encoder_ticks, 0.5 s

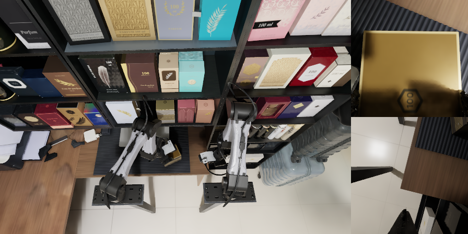R joints -7 150 40 12 -19 -112, 194 -203 223, -10 33 -94, 97 24 -2, 0. L joints -23 184 71 49 22 39, 289 35 101, 22 -51 -83, -92 -40 1, 88. Camera -111 -24 1339, 47 1 -88, -2 -100 -2
1970,3753,2505,2183,1828,773,0,1786,4140,2853,2601,2297,2487,88

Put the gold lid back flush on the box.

1970,3753,2505,2183,1828,773,0,1786,4154,2869,2602,2298,2487,85
